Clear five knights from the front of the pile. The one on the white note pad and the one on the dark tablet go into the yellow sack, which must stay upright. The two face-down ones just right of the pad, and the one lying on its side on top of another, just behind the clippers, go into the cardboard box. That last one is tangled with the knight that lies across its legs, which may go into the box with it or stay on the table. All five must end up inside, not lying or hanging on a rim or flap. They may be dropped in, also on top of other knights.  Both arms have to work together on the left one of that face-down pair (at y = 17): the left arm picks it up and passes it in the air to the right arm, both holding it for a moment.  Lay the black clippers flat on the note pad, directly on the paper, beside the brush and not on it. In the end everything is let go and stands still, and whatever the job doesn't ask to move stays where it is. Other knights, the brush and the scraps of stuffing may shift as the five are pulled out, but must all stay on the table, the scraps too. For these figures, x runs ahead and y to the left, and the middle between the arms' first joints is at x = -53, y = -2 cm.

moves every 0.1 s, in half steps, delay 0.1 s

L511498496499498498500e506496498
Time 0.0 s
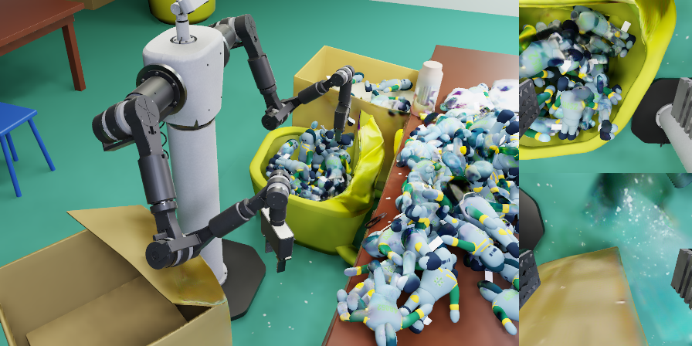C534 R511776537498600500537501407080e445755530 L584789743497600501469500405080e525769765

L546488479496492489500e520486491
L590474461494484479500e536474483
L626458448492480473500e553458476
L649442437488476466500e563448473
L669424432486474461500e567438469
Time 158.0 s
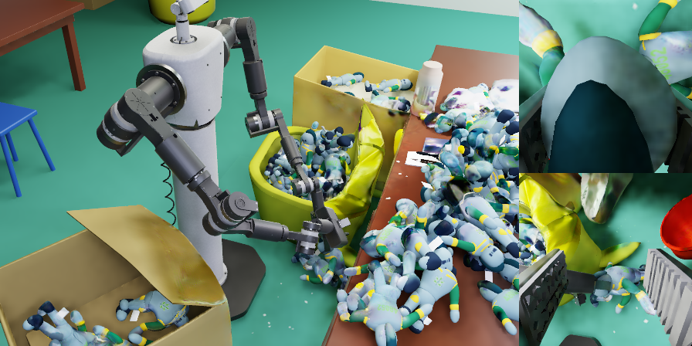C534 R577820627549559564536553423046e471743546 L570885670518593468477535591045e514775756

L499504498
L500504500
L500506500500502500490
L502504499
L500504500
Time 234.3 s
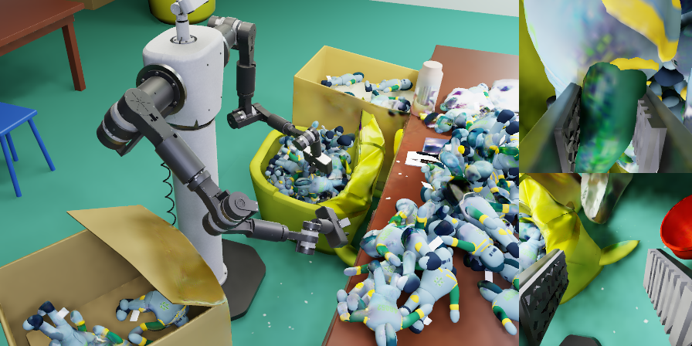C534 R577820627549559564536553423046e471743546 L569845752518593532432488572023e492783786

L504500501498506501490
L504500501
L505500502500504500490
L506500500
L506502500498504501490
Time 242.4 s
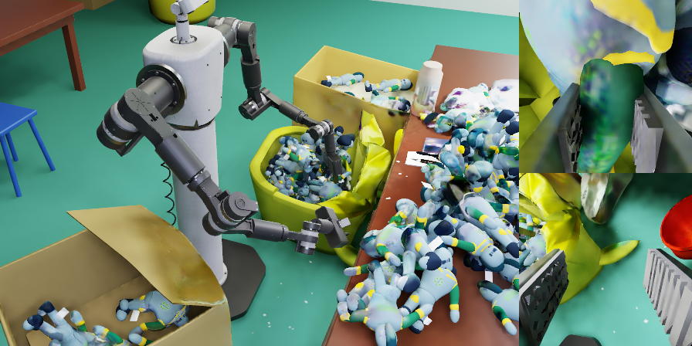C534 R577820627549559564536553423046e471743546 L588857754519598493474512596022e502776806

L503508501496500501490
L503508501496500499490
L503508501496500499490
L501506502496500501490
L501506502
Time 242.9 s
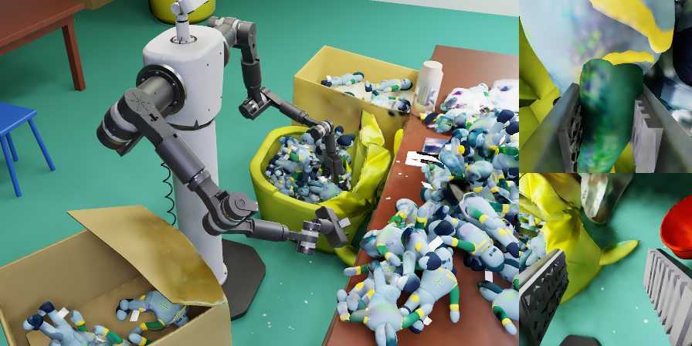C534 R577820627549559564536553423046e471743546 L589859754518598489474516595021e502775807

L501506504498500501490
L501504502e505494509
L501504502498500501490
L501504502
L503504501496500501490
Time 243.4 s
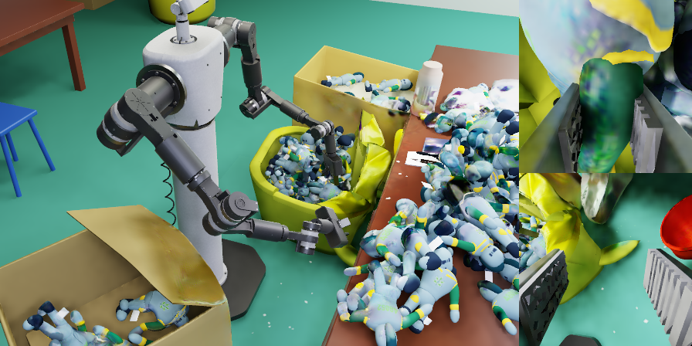C534 R577820627549559564536553423046e471743546 L589861754517598487475517595021e503775809

L502506499
L503504501
L503504501498500501490
L501504502
L501504502497500499490
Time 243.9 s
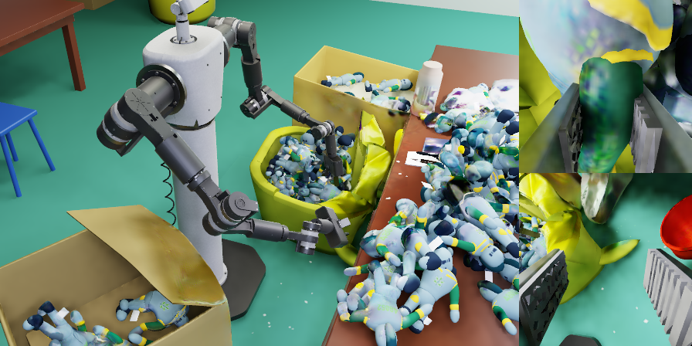C534 R577820627549559564536553423046e471743546 L589862754516597485474519595021e503774809

L502504499496500499490
hold
hold
hold
hold
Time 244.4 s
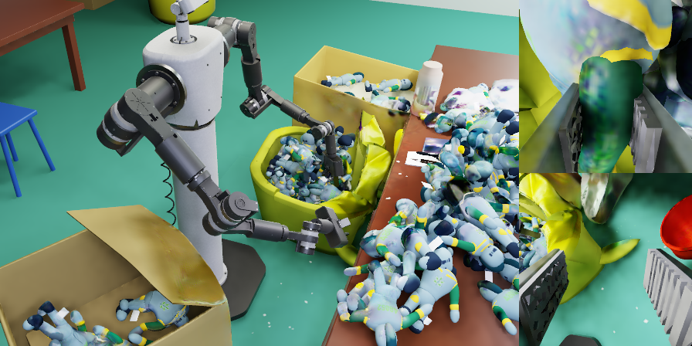C534 R577820627549559564536553423046e471743546 L589863754516597483474521594021e503774809

hold
L500500500500500500540
L500500500500500500540
L500500500500500500533
L500500500500500500513
hold
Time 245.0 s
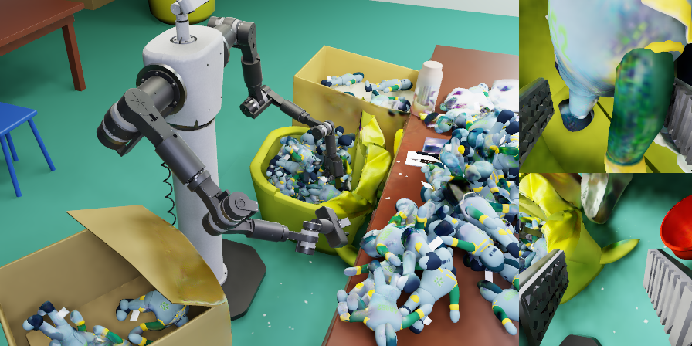C534 R577820627549559564536553423046e471743546 L589862754516597483474521594064e503774810

hold
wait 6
L499468503
L496438506
L493422511501494502515
L489418517502490506515
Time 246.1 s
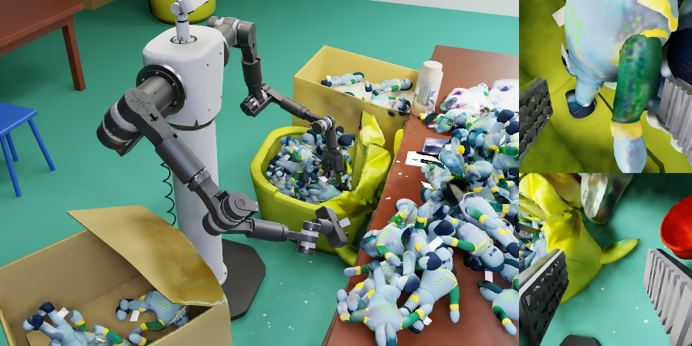C534 R577820627549559564536553423046e471743546 L588852756516597484472520594075e504773812

L490420521504480511500e516484522
L488426526505470515500e522484513
L491426527505470513500
L492432524503470514500
L492432524504468516500
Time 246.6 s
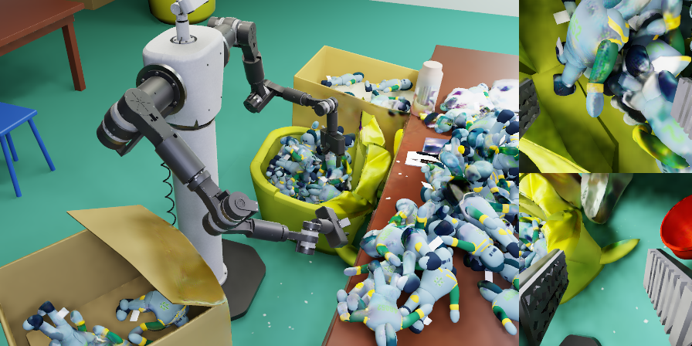C534 R577820627549559564536553423046e471743546 L584833763505599491447510584080e507770815

L492432524504468516500
L491434522504468516500
L489434523505468515500
L498460511502482506500
L504488501
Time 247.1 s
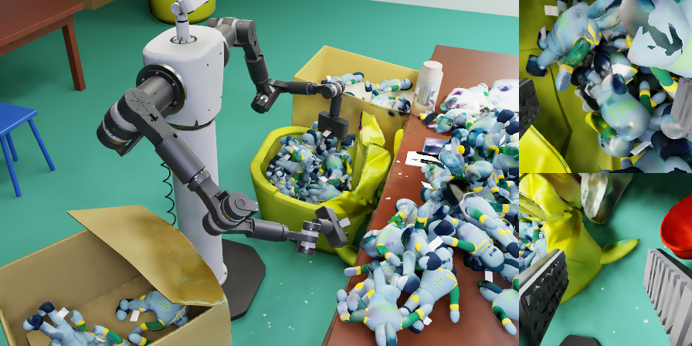C534 R577820627549559564536553423046e471743546 L581818770494600495426499567080e512768813

hold
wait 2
L499500503501496502500e499502496
L494502513501480504500e490510491
L485504524504462505500e476518481
L474508535506448506500e464526473
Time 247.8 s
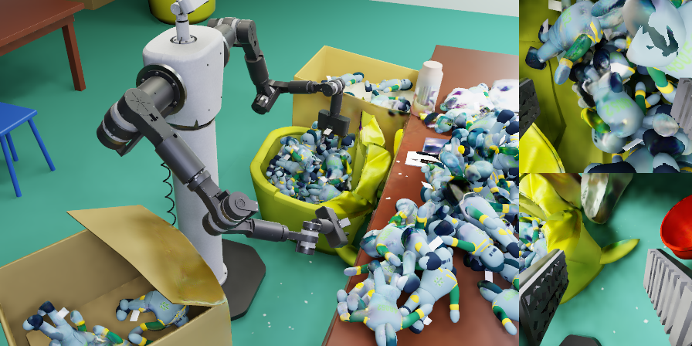C534 R577820627549559564536553423046e471743546 L580818773493600496416496555080e510770810

L463512543508436510500e456530467
L451516548507428512500e452530462
L441518547509424514500e447530460
L430520549510424516500e446528458
L428520543510432516500e449524459
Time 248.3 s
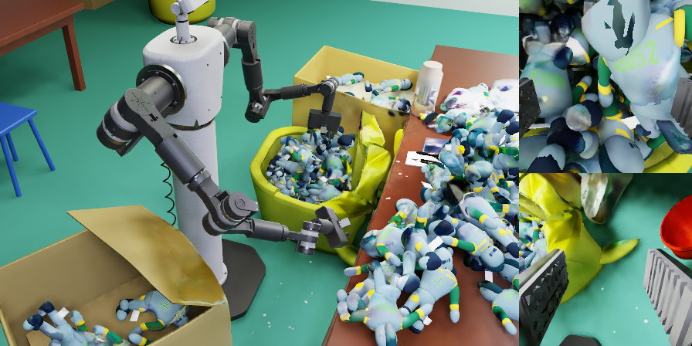C534 R577820627549559564536553423046e471743546 L566821786484599498402484488080e499777802

L430516536510440516500e457520464
L443512525509454514500e466514472
L464508513505474509500e481508483
L486504503501490502500e491504493
hold
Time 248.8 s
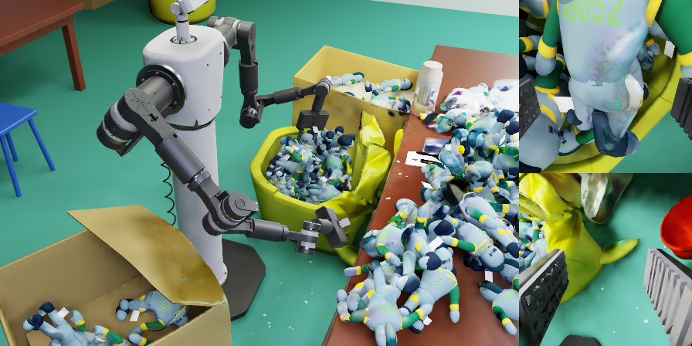C534 R577820627549559564536553423046e471743546 L554824792475597497414477455080e491781796

hold
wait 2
L498526501498502505500e503500501
L492580503495502515500e504498505
L479616508493502522500e503498508
L476596509494502517500e503498508
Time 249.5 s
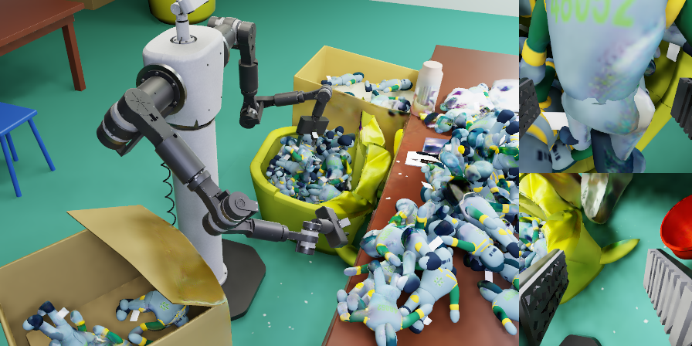C534 R577820627549559564536553423046e471743546 L552838792467594494416468456080e491781796

L485540505497500510500e501500504
L494508502
hold
hold
hold
L500500500500500500460
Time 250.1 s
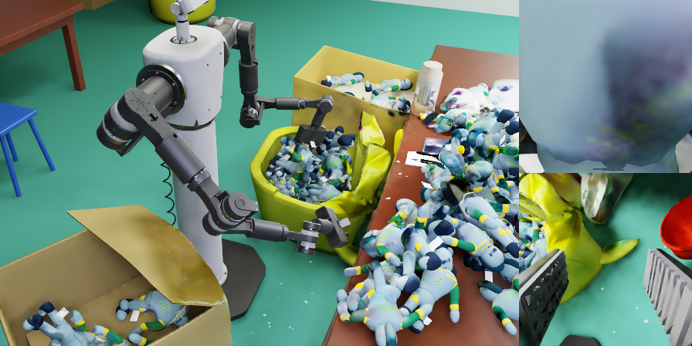C534 R577820627549559564536553423046e471743546 L550843793464593492417464457080e491780796

L501500502499500498460
L500500500499500498460
L500500500500500500460
L500500500500500500460
L500500500500500500460
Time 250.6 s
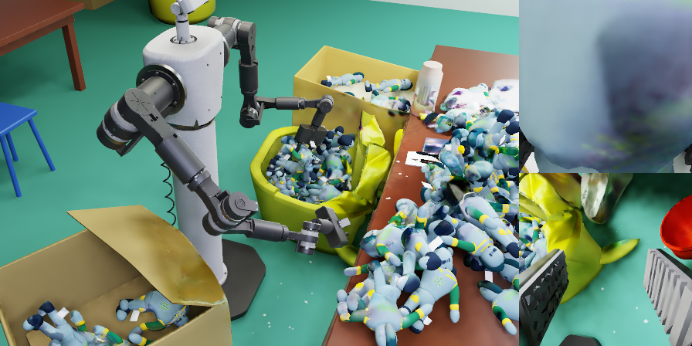C534 R577820627549559564536553423046e471743546 L550843793464593492417464457061e490781796

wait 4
L498476490504496499490
L497450480508492497490
L502458471512482491490
L506476470517474489490
L504484471519472489490
